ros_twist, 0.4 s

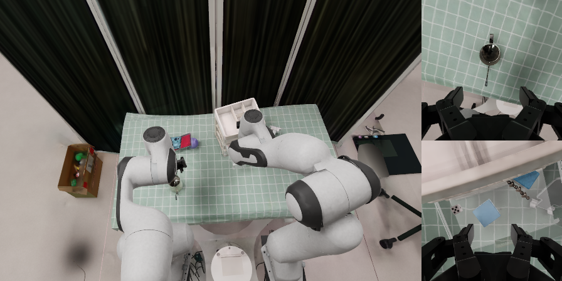R 438 -107 145, 7 -1 -100, 0 -100 1, 53. L 283 230 255, 0 0 -100, 31 -95 0, 80. Camera -114 50 1233, 49 1 -87, -2 -100 -2

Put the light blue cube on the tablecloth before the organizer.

right_twist: {linear: {x: 0.026, y: -0.001, z: -0.008}, angular: {x: 0.03, y: -0.09, z: 0.98}}
right_gripper: {position: 0.060}
left_twist: {linear: {x: 0.000, y: 0.000, z: 0.000}, angular: {x: 0.00, y: 0.00, z: 0.00}}
left_gripper: {position: 0.080}
